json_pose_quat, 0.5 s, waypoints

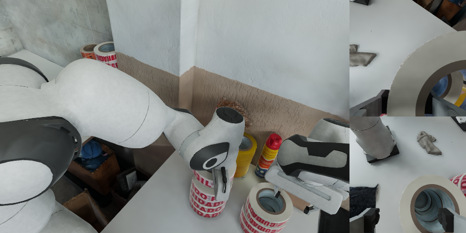R 306 -265 219, -27 10 -96, 37 93 0, 77. L 319 -29 230, 1 0 -100, 97 23 1, 36. Camera -126 -6 873, 73 19 -66, 26 -97 0
{"right": {"position": [0.306, -0.265, 0.219], "rotation": [0.144, -0.187, -0.971, -0.026], "gripper": 0.077}, "left": {"position": [0.319, -0.029, 0.230], "rotation": [0.005, 0.619, 0.785, 0.004], "gripper": 0.036}}

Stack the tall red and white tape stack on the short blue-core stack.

{"right": {"gripper": 0.078}, "left": {"position": [0.316, -0.032, 0.209], "rotation": [0.002, 0.608, 0.794, -0.002], "gripper": 0.000}}
